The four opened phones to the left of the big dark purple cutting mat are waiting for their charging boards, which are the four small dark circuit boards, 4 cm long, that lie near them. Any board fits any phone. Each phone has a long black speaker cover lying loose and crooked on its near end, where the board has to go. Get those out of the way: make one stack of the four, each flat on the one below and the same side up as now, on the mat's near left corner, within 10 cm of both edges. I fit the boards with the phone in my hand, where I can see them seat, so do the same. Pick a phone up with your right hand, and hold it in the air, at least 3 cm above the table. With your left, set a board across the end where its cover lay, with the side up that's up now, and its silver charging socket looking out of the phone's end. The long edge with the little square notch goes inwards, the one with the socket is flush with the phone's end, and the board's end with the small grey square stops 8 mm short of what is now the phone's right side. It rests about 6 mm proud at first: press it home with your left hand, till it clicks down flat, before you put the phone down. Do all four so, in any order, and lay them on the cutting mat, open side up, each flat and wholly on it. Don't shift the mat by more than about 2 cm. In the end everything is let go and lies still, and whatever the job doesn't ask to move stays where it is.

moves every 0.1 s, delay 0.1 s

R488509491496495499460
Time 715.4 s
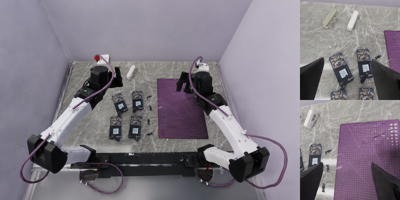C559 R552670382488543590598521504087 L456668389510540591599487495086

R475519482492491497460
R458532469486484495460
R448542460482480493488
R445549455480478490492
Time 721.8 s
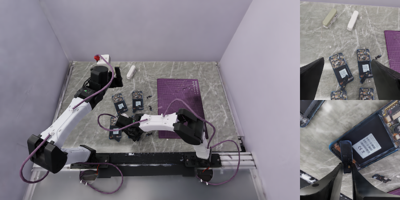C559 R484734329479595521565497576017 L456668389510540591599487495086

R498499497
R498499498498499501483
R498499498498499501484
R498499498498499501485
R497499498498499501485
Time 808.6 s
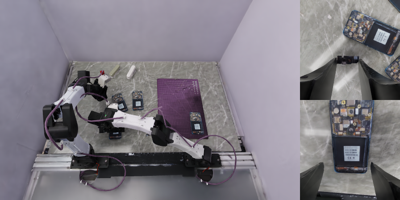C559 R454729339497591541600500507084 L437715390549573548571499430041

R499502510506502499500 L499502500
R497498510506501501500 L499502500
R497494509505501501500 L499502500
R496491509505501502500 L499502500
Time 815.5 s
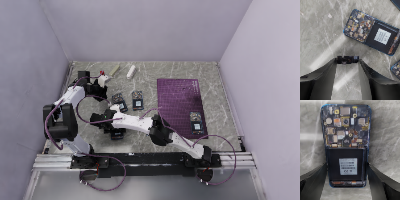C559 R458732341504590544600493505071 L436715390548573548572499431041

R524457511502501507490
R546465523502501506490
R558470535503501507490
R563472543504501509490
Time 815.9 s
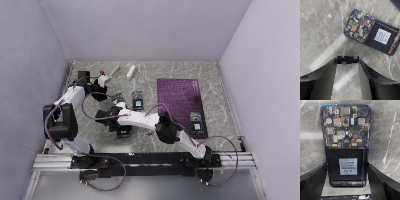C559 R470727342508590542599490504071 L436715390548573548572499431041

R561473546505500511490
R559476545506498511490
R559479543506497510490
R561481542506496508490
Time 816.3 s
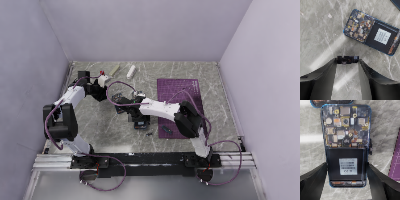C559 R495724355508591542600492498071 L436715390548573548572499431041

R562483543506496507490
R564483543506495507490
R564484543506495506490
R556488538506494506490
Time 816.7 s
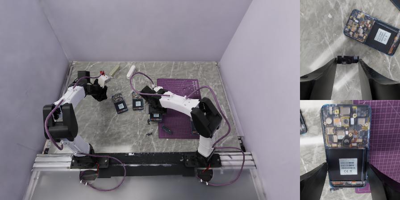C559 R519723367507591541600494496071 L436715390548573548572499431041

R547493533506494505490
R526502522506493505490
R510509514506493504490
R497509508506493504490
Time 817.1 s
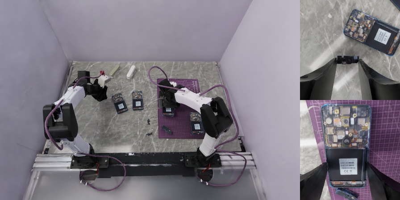C559 R536725375506591541600495495071 L436715390548573548572499431041

R492508507506495504490
R492505507506496504490
R493504506505497504490
R494503504504498503490
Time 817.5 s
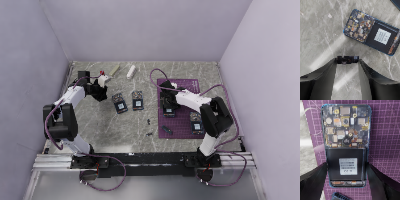C559 R536728376503590543600497498071 L436715390548573548572499431041

R494501504504498502490
R494500503504498502490
R495500502503498502490
R497500502503498502490
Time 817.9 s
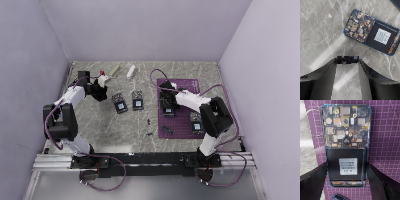C559 R536728377502590544600498499071 L436715390548573548572499431041

R497500502503499501490
R497498502
R497496502
R498496502
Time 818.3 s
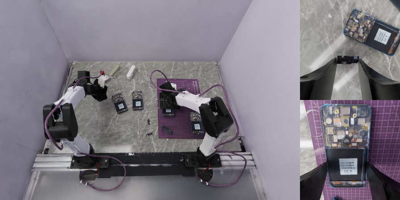C559 R535729377501589545600499499071 L436715390548573548572499431041

R499497500
R500497500
R500497500
R501497500
R501497500
R501497500
R501497500
R501498500
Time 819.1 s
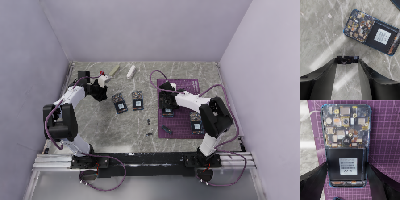C559 R535729377500589546600500500071 L436715390548573548572499431041

hold
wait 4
R502503499499500500490
R502506499
R502510498498500500490
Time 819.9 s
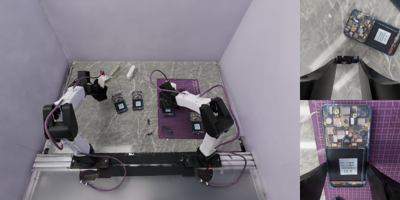C559 R535728378501589547600499500071 L436715390548573548572499431041

R502512499
R500512501498500500490
R499512502
R499512503
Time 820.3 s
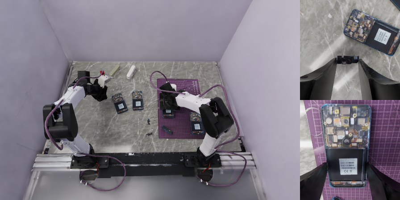C559 R536730376501589545600499500071 L436715390548573548572499431041

R499513503
R500513502
R500513501
R500513501
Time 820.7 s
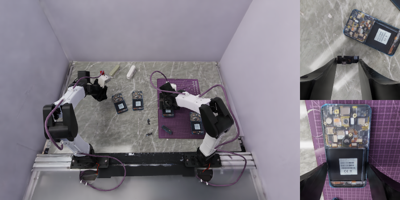C559 R535730377501589546600499500071 L436715390548573548572499431041

R500513501
R499513501
R499511500
R499507500
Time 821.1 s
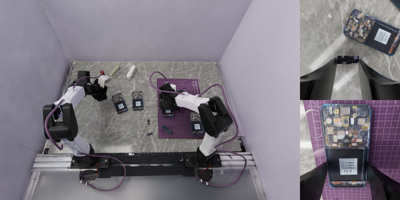C559 R535732377501589545600499500071 L436715390548573548572499431041

R499502500
hold
hold
hold
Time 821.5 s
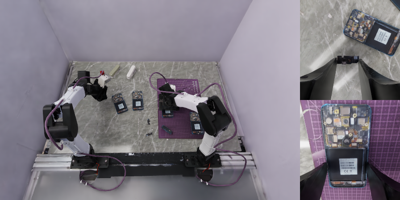C559 R535733377501589545600499500071 L436715390548573548572499431041

hold
R500500499499500501514
R500500499499500500514
R501500500500500500513
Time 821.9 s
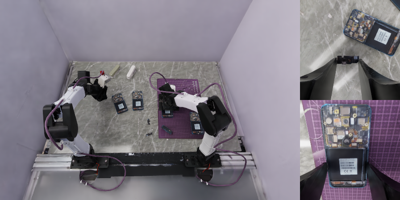C559 R535733377500589545600499500077 L436715390548573548572499431041

hold
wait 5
R500499499498500500500
R500498500497500500500
R500498499490500500500
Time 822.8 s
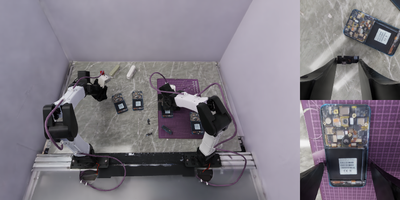C559 R535733377500590544600499500084 L436715390548573548572499431041

R499498499484500500500
R498498500477500500500
R498500498472499500500
R499502491468499500500
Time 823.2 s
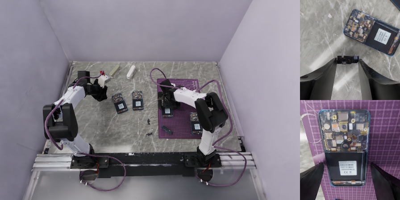C559 R535733379500594533600500499084 L436715390548573548572499431041

R500503486466499500500
R501502481465499500500
R501500480465498500500
R502500480469498499500
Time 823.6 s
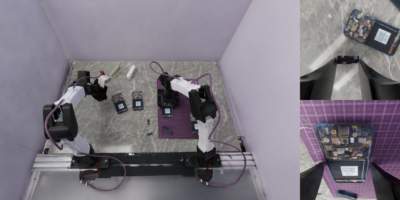C559 R534735381500600507600500499084 L436715390548573548572499431041

R502500480474499499500
R502501480481499499500
R502502482486499500500
R502503482489499500500
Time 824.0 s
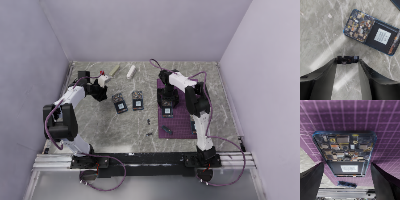C559 R534735381500600491600500500084 L436715390548573548572499431041

R502503482490500499500
R502504483490500499500
R502504483490501499500
R502504483490501499500
R502504483490501499500
R502504483490501499500
R502504483490501499500
R502504483490501499500
R502504483490501499500
R501501482490501499500
R502498482490501499500
R502496481490501498500
R502495479490501498500
R502495478490501499500
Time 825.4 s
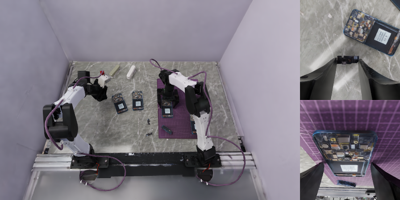C559 R534735380500599489600500500084 L436715390548573548572499431041

R501496482492501499500
R500497484493501499500
R500497486494501499500
R500498486494500499500
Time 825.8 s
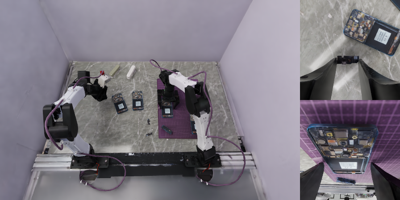C559 R535735379500599487600500500084 L436715390548573548572499431041

R500499486494501499500
R500500486494501499500
R500501487494500499500
R500502488495500499500
R499503489495501499500
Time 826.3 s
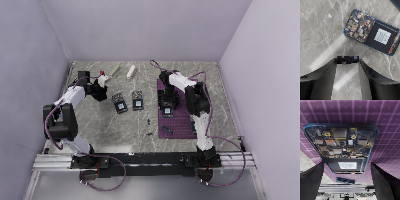C559 R535735378500599486600500500084 L436715390548573548572499431041

R499503489495501499500
R499503489495500499500
R499503489495500499500
R499503489495501499500
R499503489495501499500
R499503489495501499500
R499503490495500499500
R500503490495501499500
R501503491495501499500
R501503491496501499500
R501503491496501499500
R501503491496501499488
R501503491496501499488
R500502491496501500490
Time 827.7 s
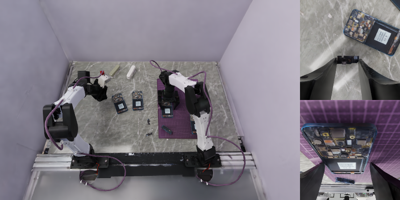C559 R535735378501599485600499500078 L436715390548573548572499431041

R500501494497501500500
R500501494497501500500
R500501495497500500500
R500502495497500500460
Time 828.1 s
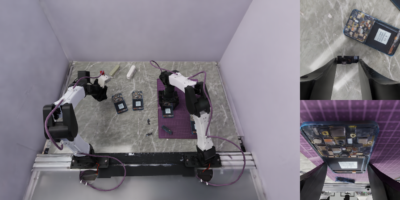C559 R535735377501599484600499500072 L436715390548573548572499431041

R499501495497500500460
R500501495497500500460
R500501495497500500460
R500501495497500500460
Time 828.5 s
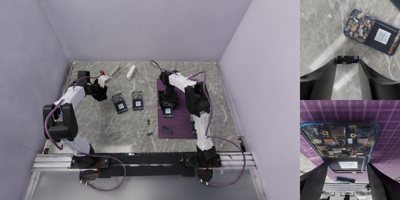C559 R535735377500599484600499500072 L436715390548573548572499431041

R500501495 L501500499
R500501495 L502500498
R500493495 L514499490
R500486495 L526498481
R500470495 L545495467
R500455497 L559487459502498501500
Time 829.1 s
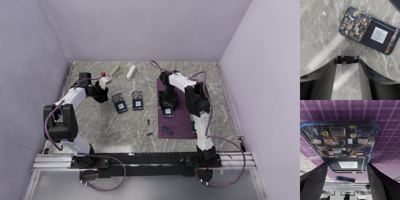C559 R536735376501598482600499500072 L440717387549574546571496430041

R498451504 L564482457504496501500
R496454509505500501490 L563484457504493501500
R492465503505507501490 L560488458503491501500
R486472498505514501490 L559491459502489501500
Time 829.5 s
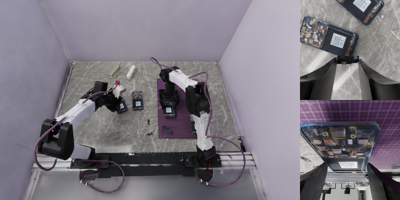C559 R536727374502597477600498499072 L462714371551574544567498426041

R471473492508529500490 L558491460502488501500
R458472486510541500490 L557490461502487500500
R450471483511550500490 L555490463503486500500
R444470488514554501490 L554489466503486499500
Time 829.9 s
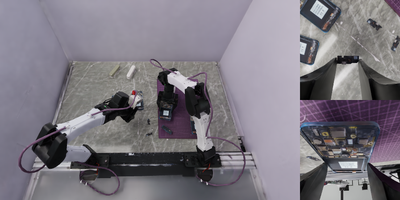C559 R530727367501596473597492475072 L483713354550575543566498425041

R452478499514547502490 L549489483504486499500
R462487506513538503490 L547488499504486498500
R475492514512525504490 L537490519505487498500
R484493517511516504490 L531491530505489498500
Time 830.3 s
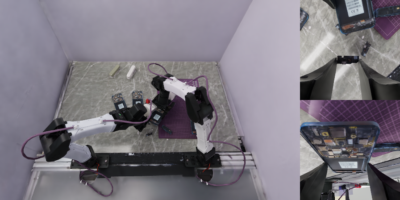C559 R518726360497597478579489440072 L499714344548577543569498427041

R489487519512509505490 L524493531506491497500
R490483518511505505490 L521493527506494497500
R492481516511502505490 L515495520506495497500
R493479515510501505490 L511496517506495497500
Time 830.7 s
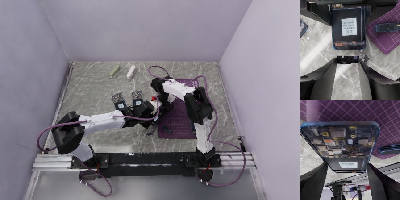C559 R517728361496598480573489432072 L505716349545577545571499430041

R493479515510500505490 L508495515506495496500
R493479515510500505490 L506494514506495496500
R494480513509500505490 L505493513505495497500
R495483512508500504490 L502495511504495498500
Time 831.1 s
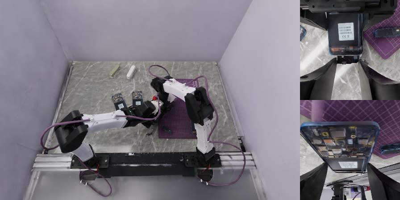C559 R516727362494598483573492432072 L507716350546576546572499430041

R496490509506500502490 L500496510504495499500
R498497506 L500496510504495499500
R499501504 L500495510504495499500
R500502503 L500496509503496499500
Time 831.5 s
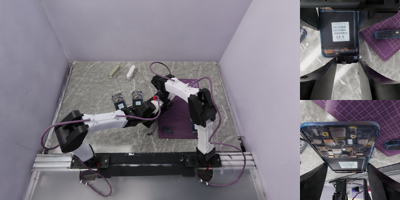C559 R515723364490599488573499431072 L507716351546575547572499431041

R500502502 L500497507502497500500
R500502501 L501498505
R501503500 L501497502
R501503500 L502496501
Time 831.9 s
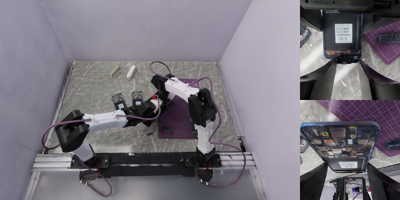C559 R514722364490599489573500431072 L507717353544574550575500433041

R501503499 L503495500
R501503499 L503496500
R501503499 L502497500
R501503499
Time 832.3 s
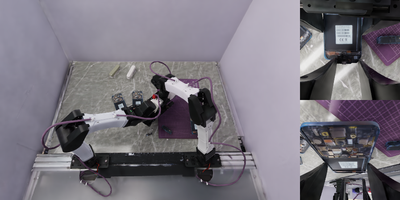C559 R515722365490599489573500431072 L507716353545574551575500434041

R501503499
R500503499
R500503499 L499501498
R500503499 L500501498
R500502499 L499501498
hold
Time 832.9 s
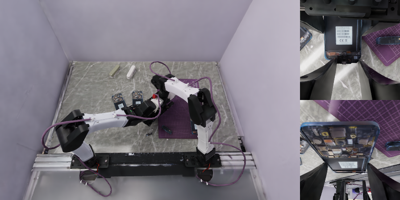C559 R515723364491599489573499431072 L508715353545573551575500434041

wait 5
L499503500
L499505501
L499507501
L499509502
L499510502
L499511502
L498511502
L498511502
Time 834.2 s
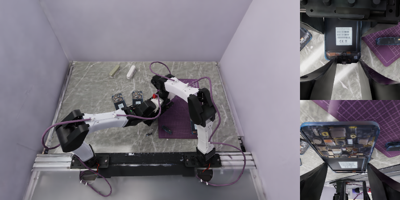C559 R515723364491599489572499431072 L508715354545573551575500434040

L497511501
L497511501
L497511501
L497510501
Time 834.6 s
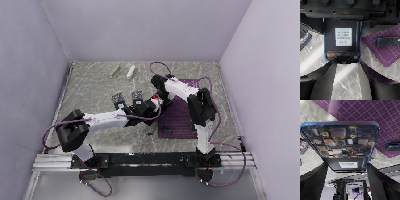C559 R515723365491599489572499431072 L508716354545573551575500434040

L498507501
L499502501
hold
hold
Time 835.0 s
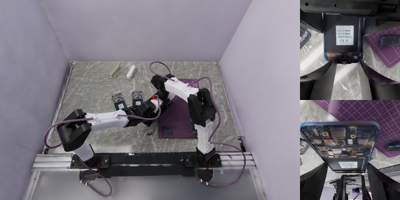C559 R515723365491599489572499431072 L507718354544574551575500434040

hold
hold
L499500500
L499501500
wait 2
L501500500501501499514
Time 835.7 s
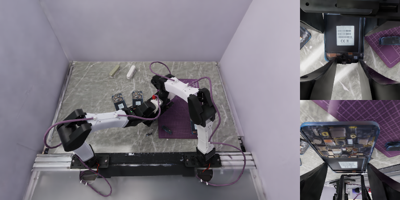C559 R515723364491599489572499431072 L507718354544574551575501434040

L501500500501501500511
L500500500500500500509
hold
L501498500
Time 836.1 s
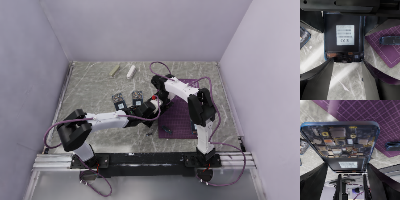C559 R515723364491599489572499431072 L507719354545574551574501433052

L501498500
L501496500
L501493500
L501487500
L501482500
L502480501
L503480501
L502483501
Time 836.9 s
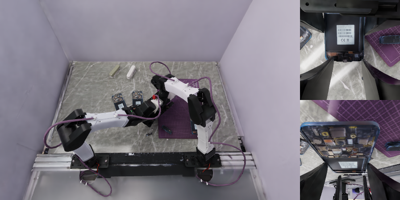C559 R515723364491599489572499431072 L507718354544575550574501433052

L501486500
L501485500
L502485501502500497500
L502485501502500497500
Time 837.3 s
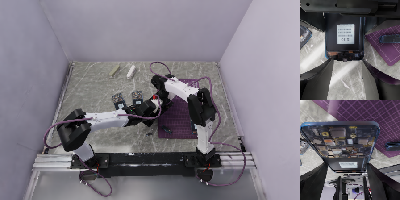C559 R515723364491599489572499431072 L507718354543575550574502433052

L503485501502500497500
L503491502501500498466
L503499502500500499466
L501510501499500500475
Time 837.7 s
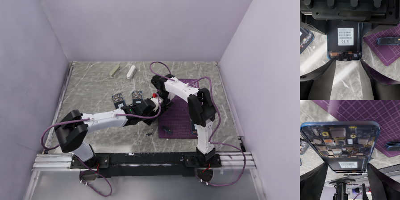C559 R515723364491599489572499431072 L508713354545573551574501433031

L500516501
L500519501
L500522501
L499525500
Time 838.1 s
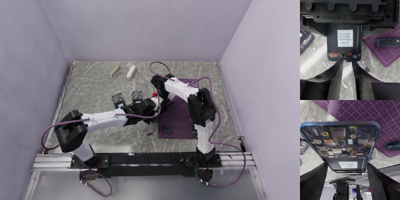C559 R515723364491599489572499431072 L508713355546572552574500433018

L498529499498500503500
L496530498498500503500
L496529498498500504500
L495526497498500503500
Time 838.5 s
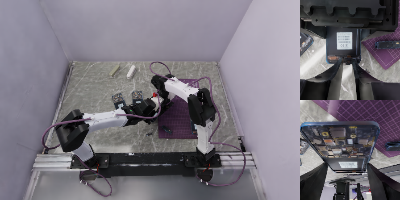C559 R515723364491599489572499431072 L509714355547571552574500433018

L496524498498500503500
L496523498498500503500
L496523498498500504500
L495521497498500504500
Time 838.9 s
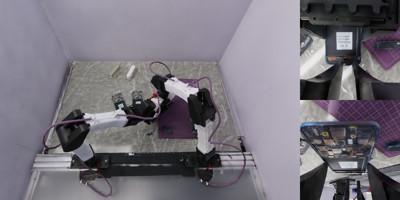C559 R515723364491599489572499431072 L509716355547571552574500433018

L497513498
L498506499
L499503499
L499502499
